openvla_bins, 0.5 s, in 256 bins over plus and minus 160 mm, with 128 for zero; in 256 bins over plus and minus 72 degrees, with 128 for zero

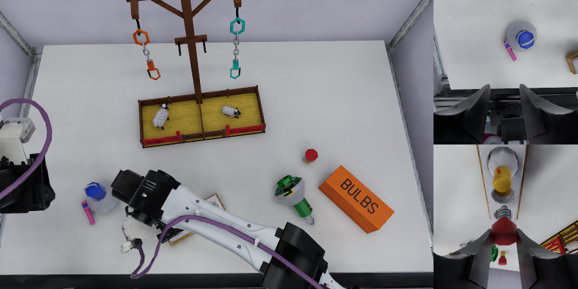R -57 154 790, 7 36 93, -49 -80 34, 32. L -349 94 669, 2 -12 99, 100 -1 -2, 41. Camera 899, -2 -37 -93

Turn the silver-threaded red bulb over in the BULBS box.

124 136 136 125 124 130 0 128 128 129 127 128 128 122
